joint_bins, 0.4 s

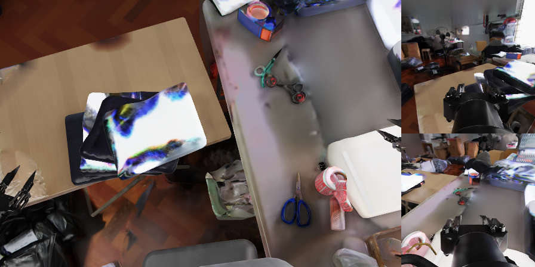R joints -105 25 90 86 38 -26 -69, 424 -545 226, 70 44 -56, 54 -84 1, 46. L joints 97 -50 -81 -110 -42 25 48, 422 443 205, 87 -38 -30, -40 -92 0, 46. Camera 114 6 1187, 34 -4 -94, -12 -99 0

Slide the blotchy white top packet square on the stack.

126 101 97 136 160 156 135 0 126 154 149 134 120 124 125 0
